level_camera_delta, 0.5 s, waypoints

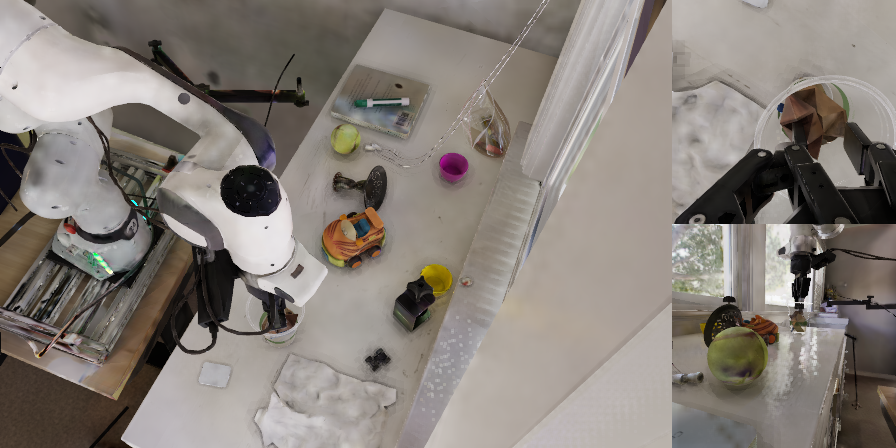R -98 911 405, 0 100 0, -20 0 98, 34. Camera 1009, 0 85 53, 100 0 0

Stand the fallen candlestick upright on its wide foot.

R507445521503505496503
